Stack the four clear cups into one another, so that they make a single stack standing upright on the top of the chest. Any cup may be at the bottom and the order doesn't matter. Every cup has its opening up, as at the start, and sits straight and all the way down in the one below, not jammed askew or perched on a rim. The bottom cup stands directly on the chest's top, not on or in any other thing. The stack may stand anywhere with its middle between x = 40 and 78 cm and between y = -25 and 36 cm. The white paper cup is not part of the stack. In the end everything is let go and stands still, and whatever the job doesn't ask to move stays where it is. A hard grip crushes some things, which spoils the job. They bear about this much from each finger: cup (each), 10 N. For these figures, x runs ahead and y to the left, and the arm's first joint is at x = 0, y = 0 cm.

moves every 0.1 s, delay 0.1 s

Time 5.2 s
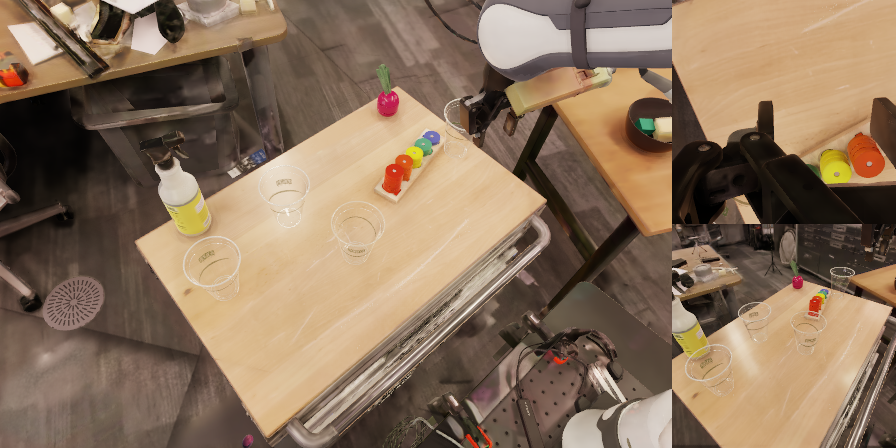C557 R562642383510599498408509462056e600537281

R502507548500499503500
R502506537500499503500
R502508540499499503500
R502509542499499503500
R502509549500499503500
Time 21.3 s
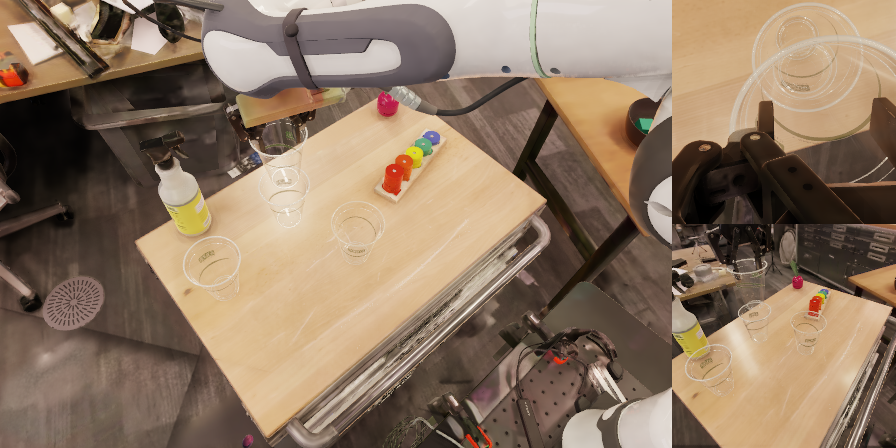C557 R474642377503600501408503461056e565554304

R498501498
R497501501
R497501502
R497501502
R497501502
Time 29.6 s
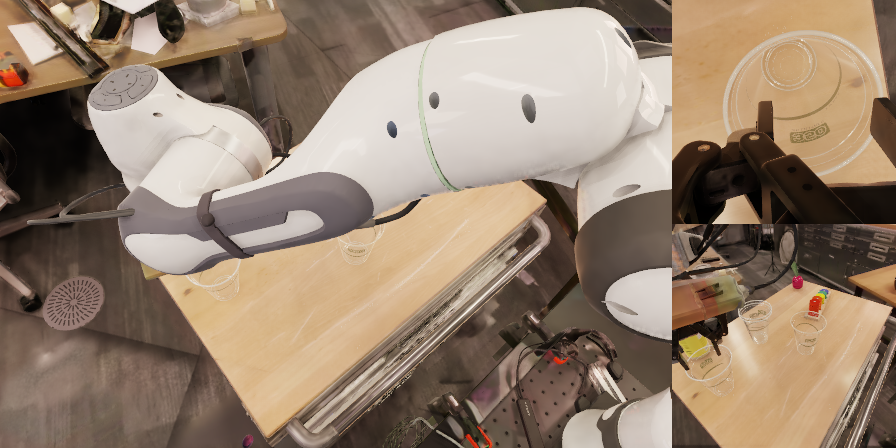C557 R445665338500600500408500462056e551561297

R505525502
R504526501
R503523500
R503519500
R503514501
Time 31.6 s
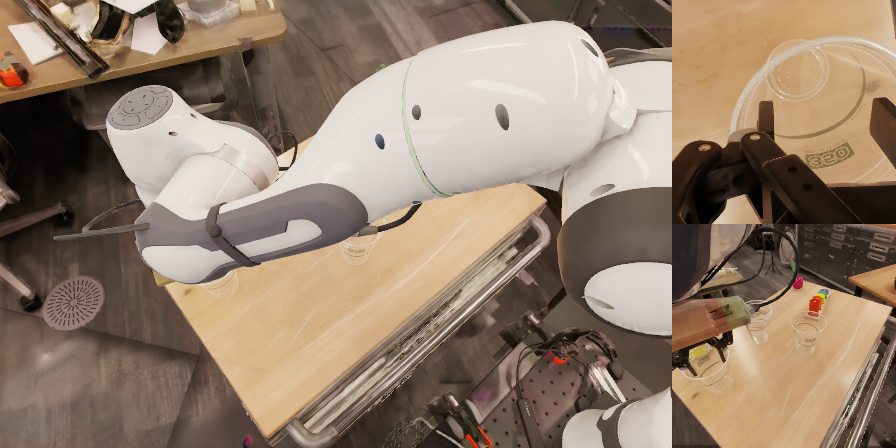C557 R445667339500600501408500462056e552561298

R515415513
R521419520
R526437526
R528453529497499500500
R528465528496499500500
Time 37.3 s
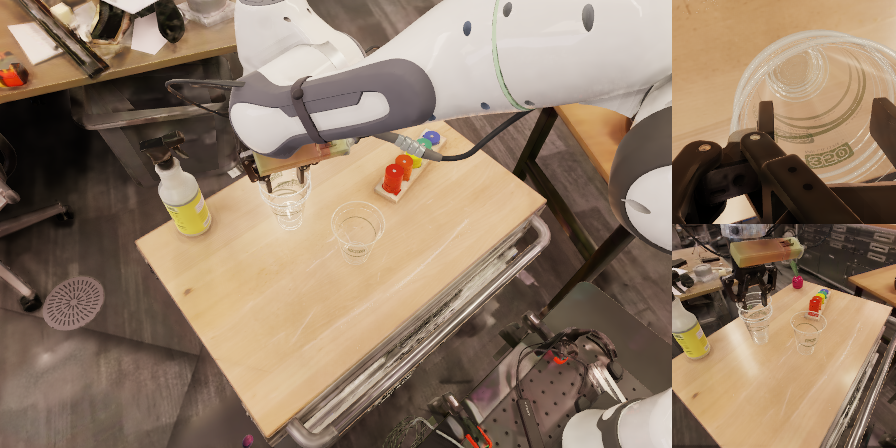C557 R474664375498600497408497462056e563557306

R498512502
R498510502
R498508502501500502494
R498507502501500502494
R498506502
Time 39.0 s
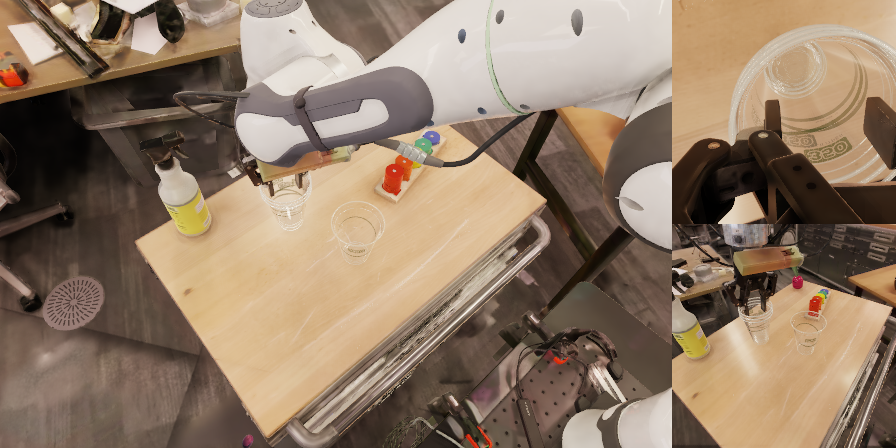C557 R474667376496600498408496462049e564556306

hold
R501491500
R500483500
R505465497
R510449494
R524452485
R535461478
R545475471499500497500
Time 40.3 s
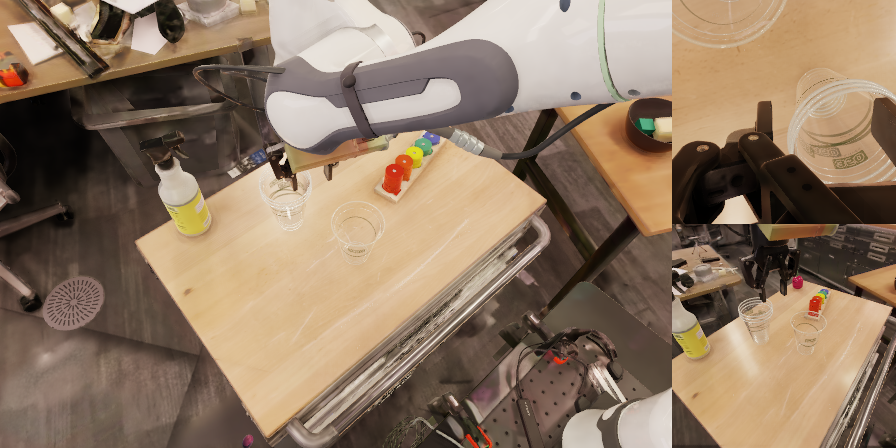C557 R491653365499600498408498461057e577545295

R537498477
R537501476501500500500
R537504476
R530503481
R524506485
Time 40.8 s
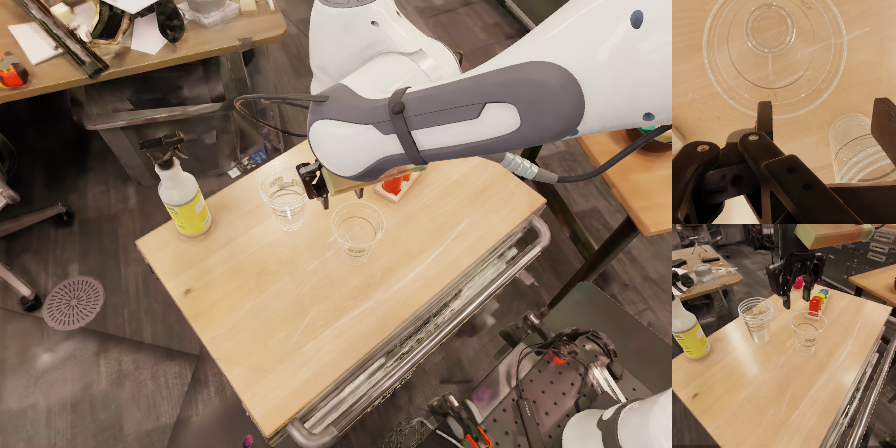C557 R502656358500600498408499461057e583541289

R518508489
R514509492501500501500
R512509494
R509506496
R507502497
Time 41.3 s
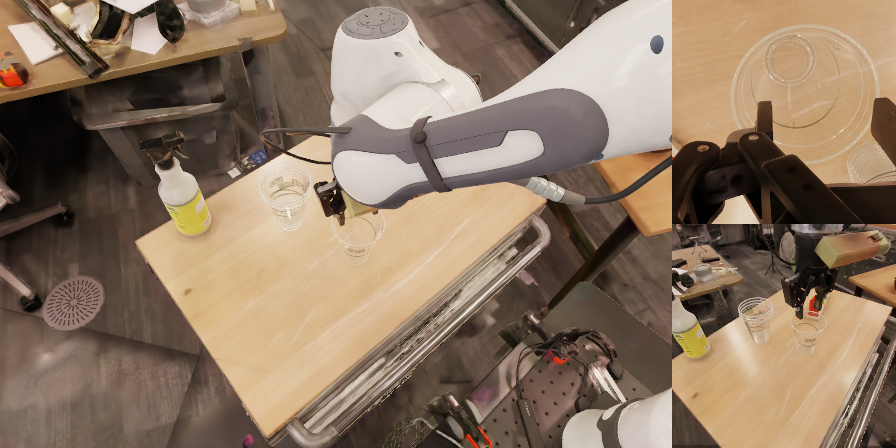C557 R506661355500600499408500461057e585540287

R505501498501500500500
R504501499
R503502500
R502503501
R501502501
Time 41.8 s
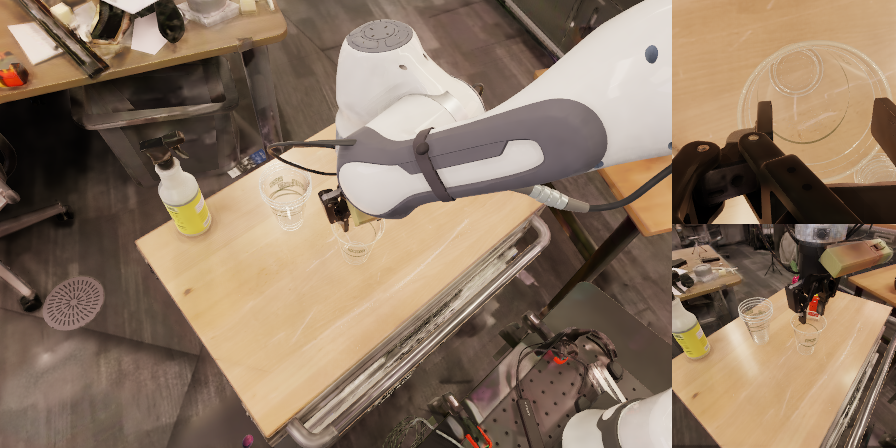C557 R507664354500600499408500461057e585540287

hold
R500499502
R500498503
R500497503
R500497503
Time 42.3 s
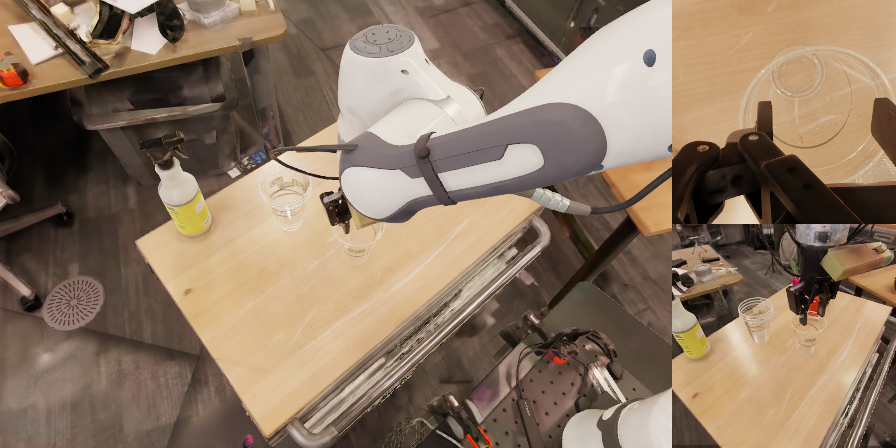C557 R507664354500600499408500461057e585540287

R500498502
R500498502
R501498502
R501498502
R500498501
R500498500
R499498500
hold
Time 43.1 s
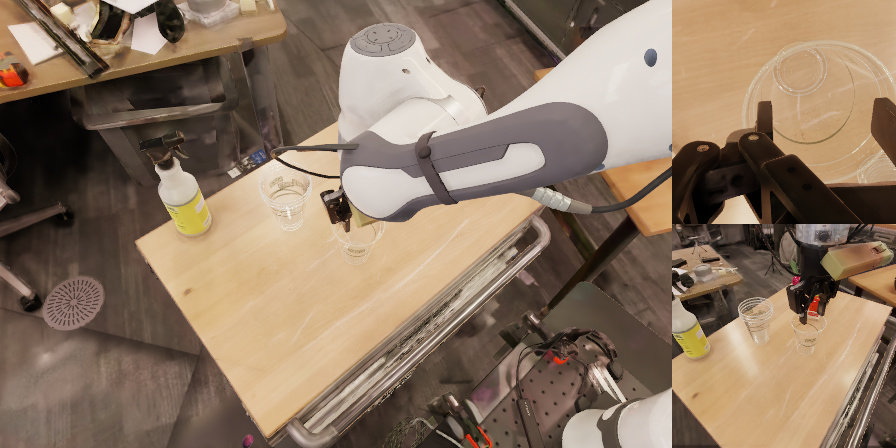C557 R508664355500600500408500461057e585540287

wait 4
R498504501
R495507503
R495514504
R494521504
R494526505
R495529504
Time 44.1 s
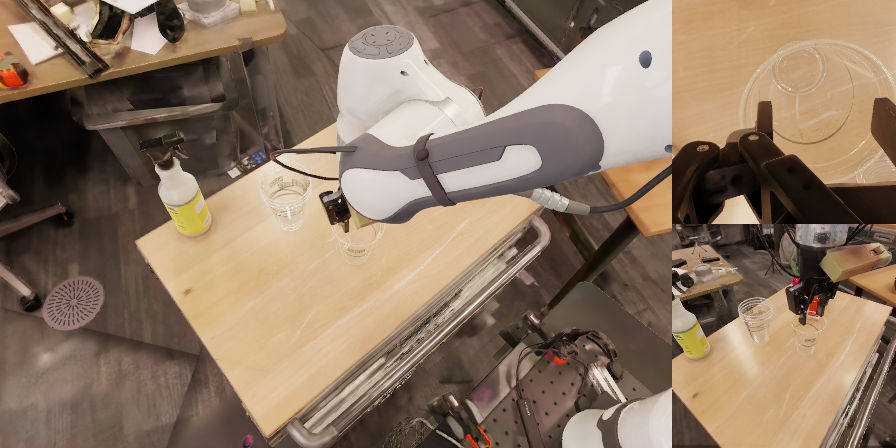C557 R507666355500600500408500461057e584540288

R495527504
R496524503
R496519502
R497516502
R497512501
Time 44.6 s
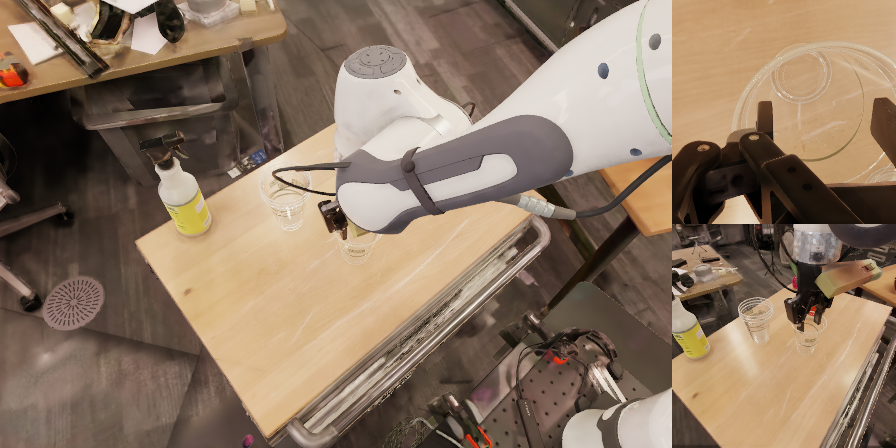C557 R506672356500600499408500461056e582542291

R498511501
R498511501
R498510501
R498510501
R498510500
R498510500
R499509500
R499500499
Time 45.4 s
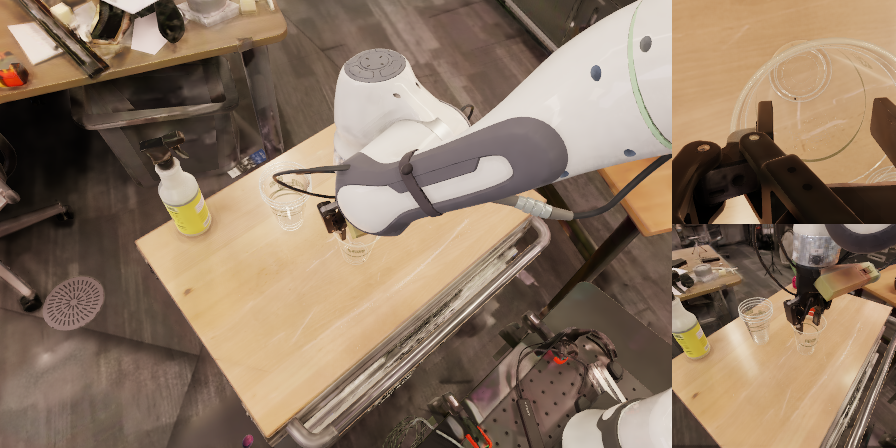C557 R506673356500600500408500461056e581542291

R500491499
R500471499
R500452499
R498431499
R497416500
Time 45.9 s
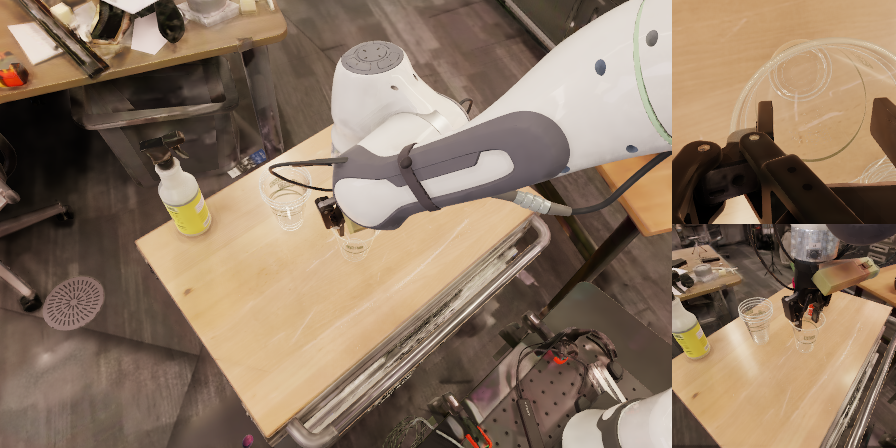C557 R505667357500600500408500461056e582542290

R489412503
R482415506
R473434510
R468453513
R464467515
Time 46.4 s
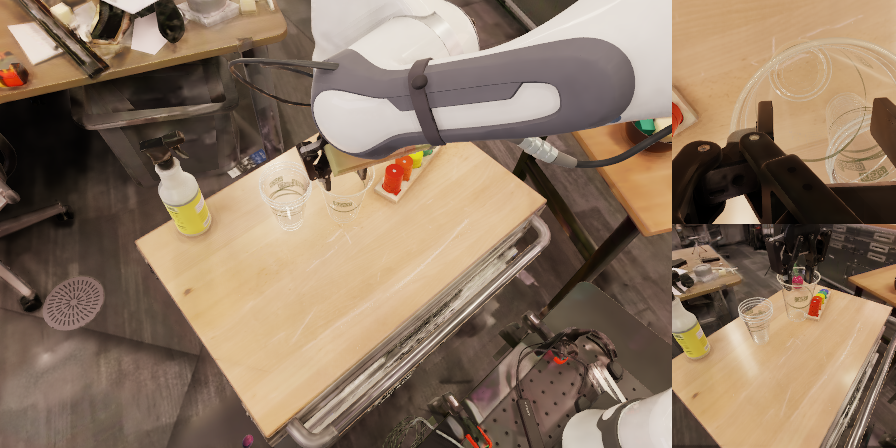C557 R498640362499600502408499461056e585540287

R460481519
R458489521
R460493520
R469494515
R474493513
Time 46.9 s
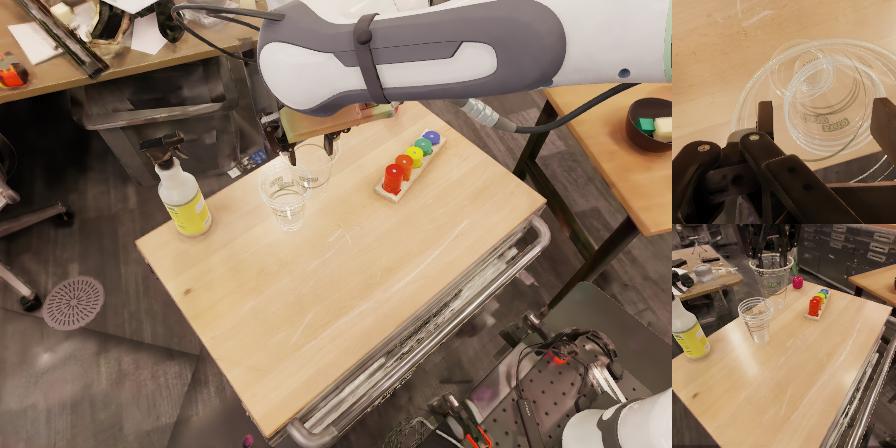C557 R484638369499600501408499461056e577545294

R478492510
R481490508
R484490506
R487490504
R490490502
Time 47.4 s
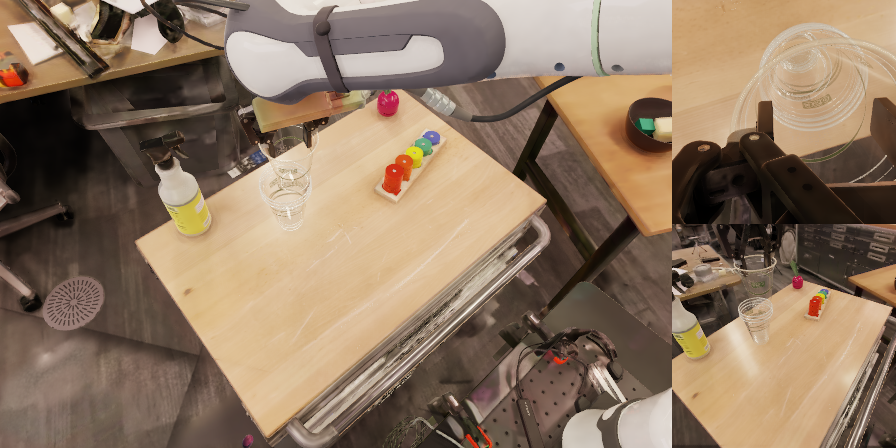C557 R477639373499600501408500461056e571549299

R492491502
R493492501
R493494501
R493494500
R496493499
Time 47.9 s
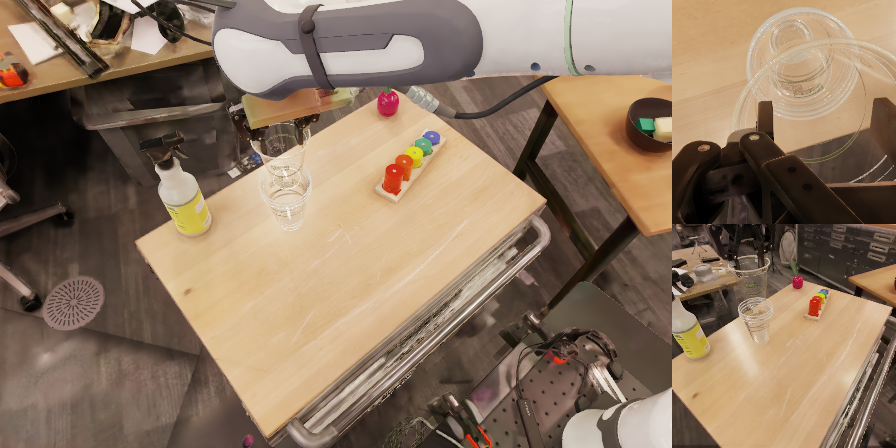C557 R474640375499600501408500461056e568551301

R498491498
R500489497
R501488496
R501488496
R501489496
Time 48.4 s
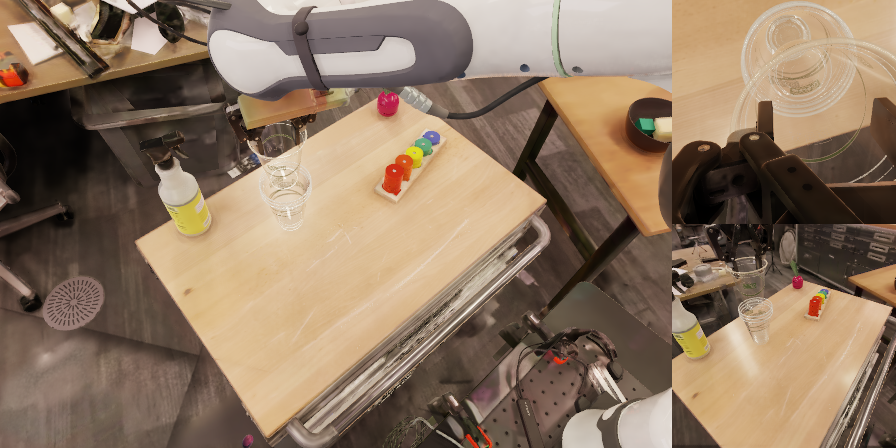C557 R474640376500600500408500461056e567552302

R501491497
R501494498
R502497499
R502499500
R502500500
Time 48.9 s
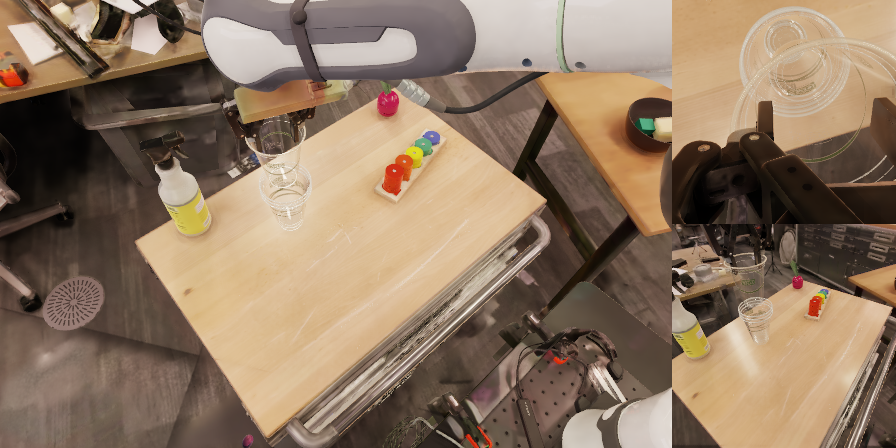C557 R473637375500600499408500461056e567552302

hold
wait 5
R501506499
R501513499
R501527499
R499539500
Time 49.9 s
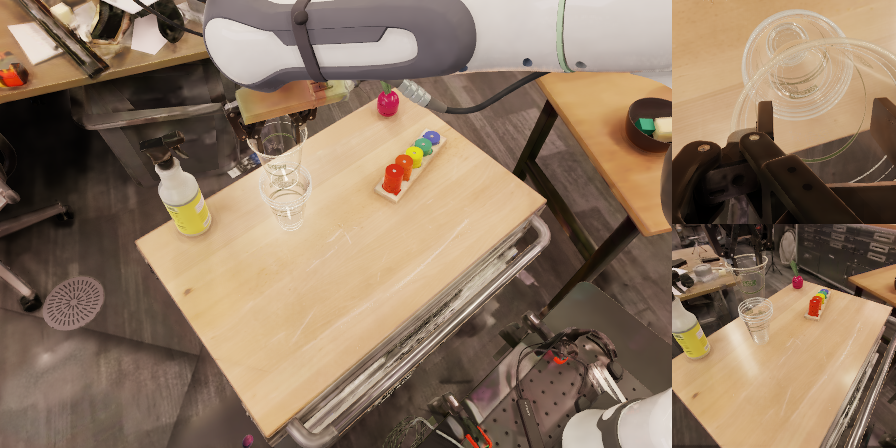C557 R474639374501600499408500461056e567552303

R497547501
R497548502
R497538503
R497531503
R497525503
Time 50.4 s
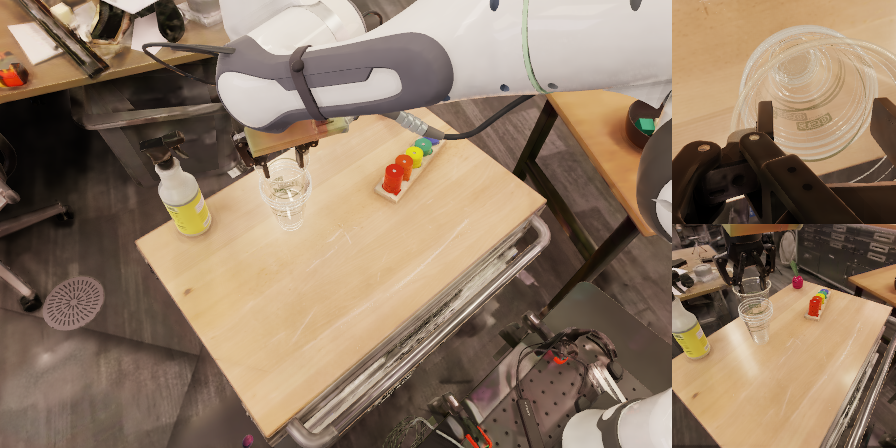C557 R475654374502600498408501461056e565554304

R497521503
R497517503
R497515504
R497514504
R497514504
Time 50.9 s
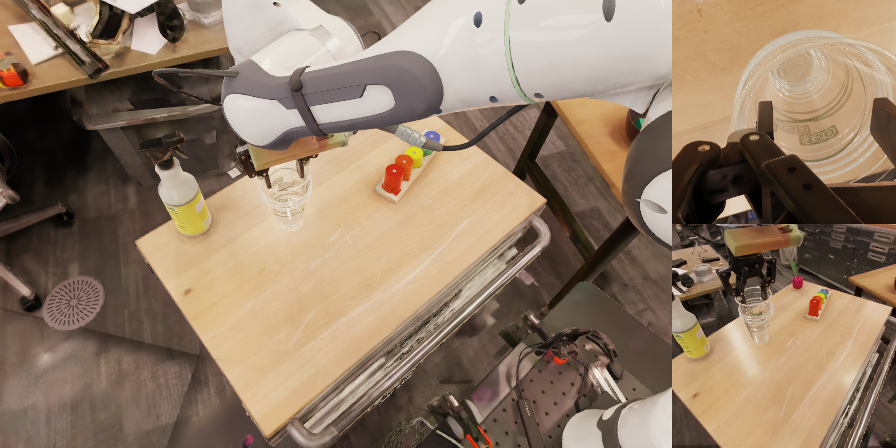C557 R474659374502600498408501461056e564556306

R497515504
R497512504
R498512504
R498512504
R498510504
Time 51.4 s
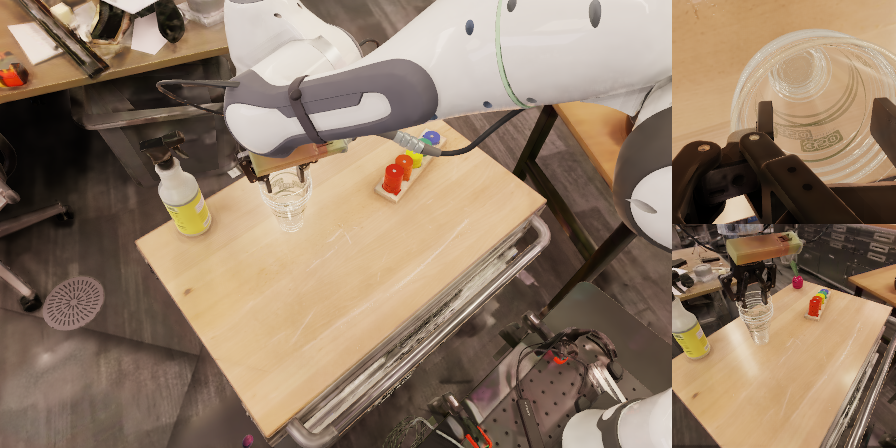C557 R474663374501600498408501461056e564556306

R498508504
R498506504502500501494
R498505504502500501494
R498504503502501501495
R499503502
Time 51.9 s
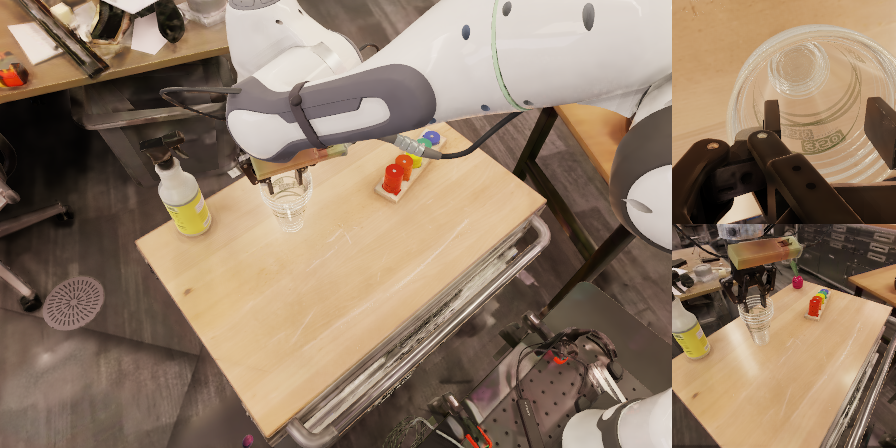C557 R474664374500600499408500461050e563557306

hold
R500500500
R500500500
hold
hold
R500494499
